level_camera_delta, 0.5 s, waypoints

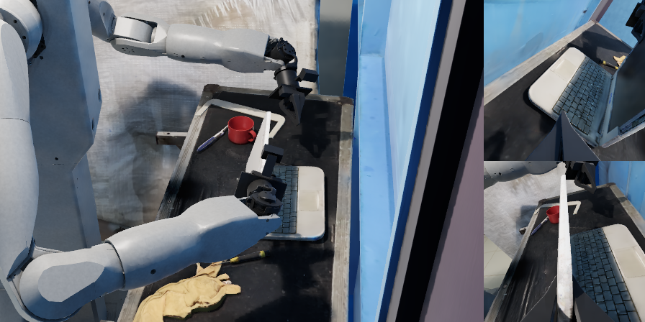R 38 971 1180, -1 34 94, 96 27 -8, 10. L 145 1006 1458, 17 45 -88, -85 -38 -36, 0. Camera 1139, 0 62 79, 100 0 0

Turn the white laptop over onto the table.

R547520504504499539490 L462472507524490473500
